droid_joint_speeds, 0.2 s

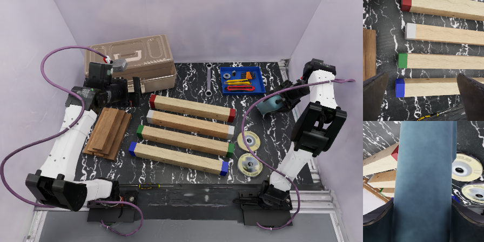R joints -21 111 99 -75 -26 30, 361 -348 161, 21 38 -90, -72 -56 -41, 54. L joints -11 72 80 -55 9 -11, 304 213 275, 64 -29 -71, -15 -96 25, 91. Camera -179 11 947, 51 2 -86, 1 -100 -2

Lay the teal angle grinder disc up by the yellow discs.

[-0.02, 0.01, 0.00, 0.00, -0.03, -0.04, 0.84, 0.07, -0.24, -0.26, 0.13, 0.04, 0.41, 0.00]
